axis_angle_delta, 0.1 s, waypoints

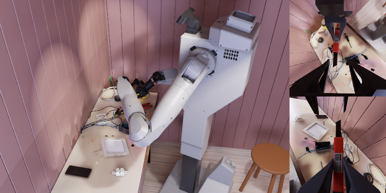R 463 31 209, 47 72 -50, 88 -35 32, 25. L 456 129 281, 14 -55 -82, -87 32 -37, 54. Base. Camera -360 1457 1335, 38 -73 -56, -89 -46 0

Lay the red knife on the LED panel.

right position: -0.5 0.6 0.0; rotation: 0.29 -0.67 0.68 1.3; gripper: 0.0
left position: 0.0 0.0 -0.1; rotation: 0.11 0.86 0.50 0.7; gripper: 5.4
base: 0.0 0.0 0.0
